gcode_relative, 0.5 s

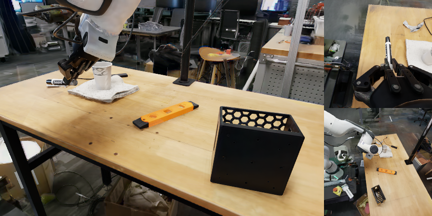R 449 138 118, -5 65 -76, 99 10 2, 17. Camera 66 -368 327, 78 43 -45, 49 -87 3

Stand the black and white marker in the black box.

G91 G1 X3.7 Y-65.9 Z32.8 A-10.6 B-0.8 C1.4 S0.1
